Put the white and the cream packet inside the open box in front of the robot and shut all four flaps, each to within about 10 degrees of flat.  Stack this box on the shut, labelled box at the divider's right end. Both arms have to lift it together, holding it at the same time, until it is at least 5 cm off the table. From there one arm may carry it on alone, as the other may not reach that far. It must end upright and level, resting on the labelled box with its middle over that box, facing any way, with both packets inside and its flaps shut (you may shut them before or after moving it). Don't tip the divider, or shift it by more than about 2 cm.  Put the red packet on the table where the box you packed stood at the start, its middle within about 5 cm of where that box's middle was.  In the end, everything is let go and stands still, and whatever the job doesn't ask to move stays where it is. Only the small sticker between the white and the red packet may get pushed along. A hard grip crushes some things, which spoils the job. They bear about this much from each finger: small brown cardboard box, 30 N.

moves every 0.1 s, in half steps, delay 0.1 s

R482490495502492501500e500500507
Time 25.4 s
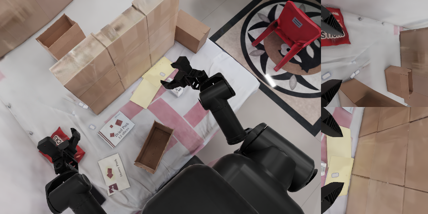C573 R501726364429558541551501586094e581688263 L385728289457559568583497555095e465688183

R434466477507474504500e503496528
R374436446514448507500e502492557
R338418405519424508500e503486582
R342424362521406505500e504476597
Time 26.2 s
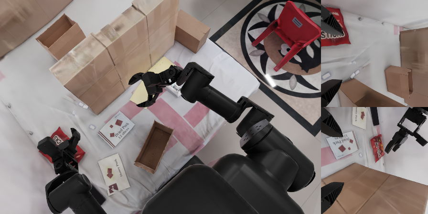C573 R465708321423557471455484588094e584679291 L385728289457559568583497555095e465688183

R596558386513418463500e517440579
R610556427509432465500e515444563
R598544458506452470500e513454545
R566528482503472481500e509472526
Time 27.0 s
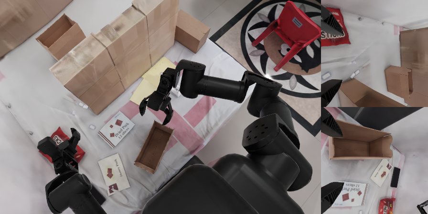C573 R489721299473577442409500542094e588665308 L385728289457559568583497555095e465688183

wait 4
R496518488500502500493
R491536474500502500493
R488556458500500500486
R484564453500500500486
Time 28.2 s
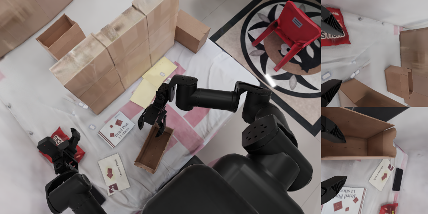C573 R484735289472577442410500543074e584671303 L385728289457559568583497555095e465688183

R495518487500500500486
R497506493498500499486
R500500500500500500486
R498500499500500500486
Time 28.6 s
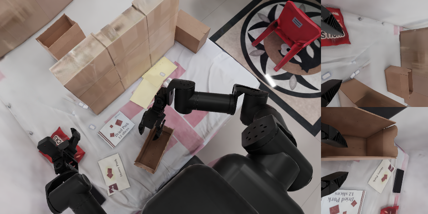C573 R483739286473577442410500543054e582673302 L385728289457559568583497555095e465688183

R500500500500500500486
R500500500500500500486
R500500500500500500486
R500500500500500500489
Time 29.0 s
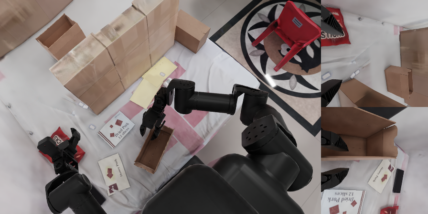C573 R483739286473577442410500543037e582673302 L385728289457559568583497555095e465688183

R500500500500500500494
hold
hold
hold
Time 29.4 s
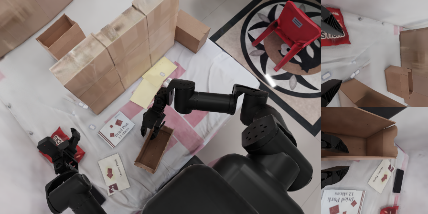C573 R483739286473577442410500543030e582673302 L385728289457559568583497555095e465688183

R500500500500500500493 L500500500500500500460
R500500500500500500493 L500500500500500500460
R500500500500500500486 L500500500500500500460
R500500500500500500486 L500500500500500500460
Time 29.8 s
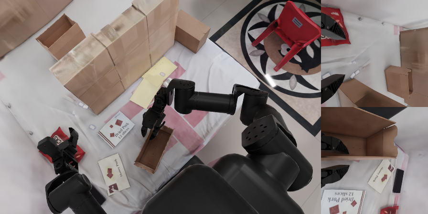C573 R483739286473577442410500543023e582673302 L385728289457559568583497555069e465688183

R500500500500500500487 L500500500500500500460
R500500500500500500490 L500500500500500500460
R500500500500500500492 L500500500500500500462
R500500500500500500494 L500500500500500500476
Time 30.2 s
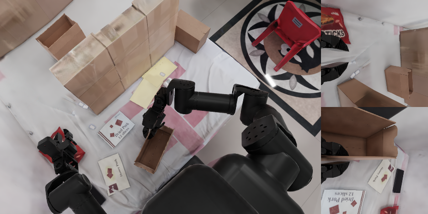C573 R483739286473577442410500543006e582673302 L385728289457559568583497555018e465688183

L500500500500500500490
hold
hold
hold
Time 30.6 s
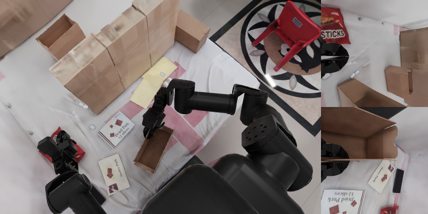C573 R483739286473577442410500543003e584673302 L385728289457559568583497555000e465688183

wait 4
R514500507500516500498
R530500516500530500498
R560500526501550498498
R574500533501564498498
R587500532498568499498
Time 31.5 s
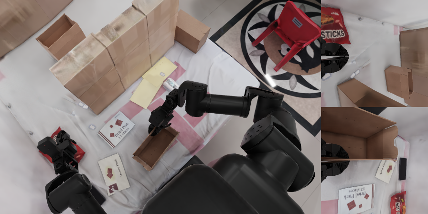C573 R490739290457577452425499566003e596670297 L385728289457559568583497555000e465688183

R586500534498568499498
R587500535498570499498
R587500535498570499498
R587500532499570497498
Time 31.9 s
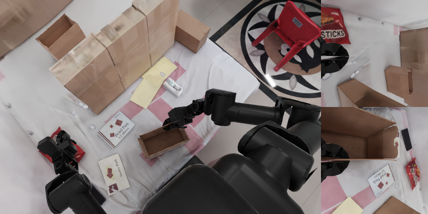C573 R506739298439576479466500594003e617662283 L385728289457559568583497555000e465688183

R586500534499570497498
R586500537500570500498
R586500537500572500498
R586500537498572499498
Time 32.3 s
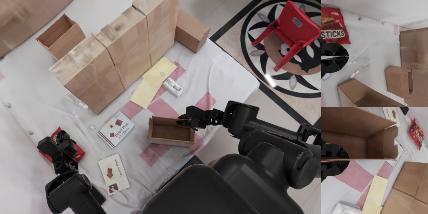C573 R520739305436576507510499600003e627659261 L385728289457559568583497555000e465688183

R586500537498570499498
R577500535500564500498
R569500530500558500498
R549500521500542500498e485494458
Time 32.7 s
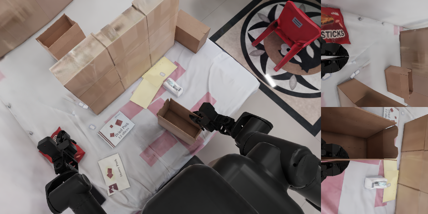C573 R536739313447576536556500583003e622658234 L385728289457559568583497555000e465688183

R534500514500526500498e504490491
R519500508500510500498
R508500503
R502498501500502500531
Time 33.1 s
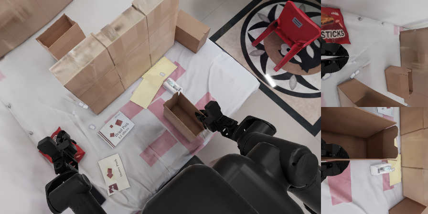C573 R544739316455576547572500569003e620657228 L385728289457559568583497555000e465688183

R502500501500502500531
R502500501500500500525
R499500502500500500510
hold
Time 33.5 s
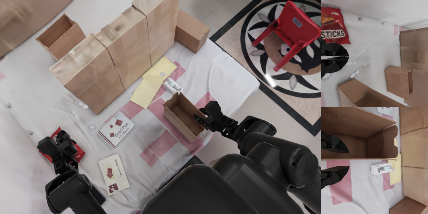C573 R544739316456576547573500569031e620657228 L385728289457559568583497555000e465688183

hold
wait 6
L506506506500502500500e499500504
L518522524497510498500e495498514
L538546547493518496500e489494531
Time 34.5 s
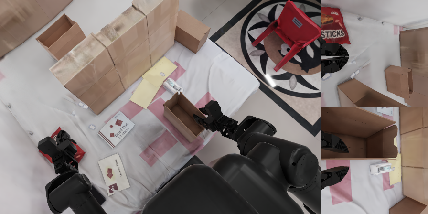C573 R544739316456576547573500569032e620658228 L386729290458559569584497554000e464688184

L555562569489526495500e485490543
L574576576485536494500e483488554
L584582576482542495500e480484559
L592588564478544497500e480480561
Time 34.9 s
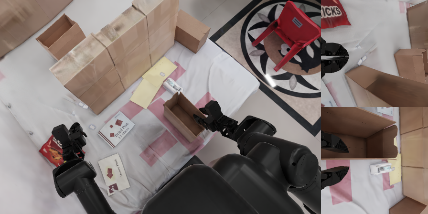C573 R544739316456576547573500569032e620658228 L398742302475566570593498536000e462686193

L590586549475544498500e480476561
L585580531474544499500e482474558
L570570514476542500500e484474552
L556560499476536500500e487476544
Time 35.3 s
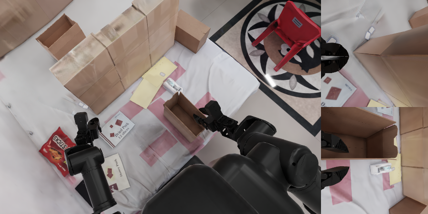C573 R544739316456576547573500569032e620658228 L415758311497578563600500505000e458682204

L537546491480526501500e489480534
L521524495489516502500e494488520
L509510497494506501500e499496509
hold
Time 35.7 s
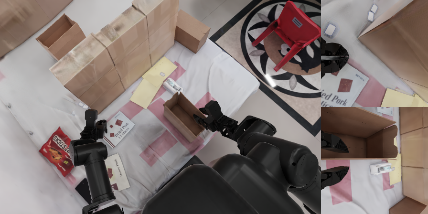C573 R544739316456576547573500569032e620658228 L422766309506585553599500489000e456679210

hold
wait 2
R497472505
R492444509
R487406520e515494520
